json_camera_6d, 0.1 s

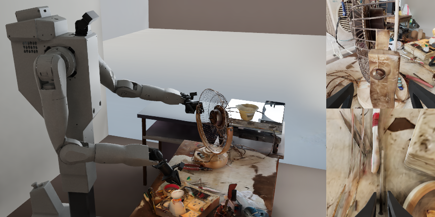R 85 414 1799, 63 75 21, -29 47 -84, 14. L 231 20 2158, 38 42 -82, -92 13 -36, 70. Base. Head 5 46. Camera 1019, 0 -94 -34
{"right": {"position": [0.085, 0.414, 1.799], "rotation": [0.722, -0.467, -0.510, -0.287, 0.470, -0.835], "gripper": 0.014}, "left": {"position": [0.231, 0.020, 2.158], "rotation": [0.046, -0.896, -0.441, -0.923, 0.131, -0.362], "gripper": 0.070}, "base": [0.000, 0.000, 0.000], "head": [0.085, 0.808]}

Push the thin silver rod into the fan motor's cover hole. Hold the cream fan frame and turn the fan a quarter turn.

{"right": {"position": [0.085, 0.414, 1.799], "rotation": [0.723, -0.466, -0.510, -0.287, 0.469, -0.835], "gripper": 0.013}, "left": {"position": [0.231, 0.020, 2.158], "rotation": [0.046, -0.896, -0.442, -0.923, 0.131, -0.362], "gripper": 0.068}, "base": [0.000, 0.000, 0.000], "head": [0.085, 0.808]}
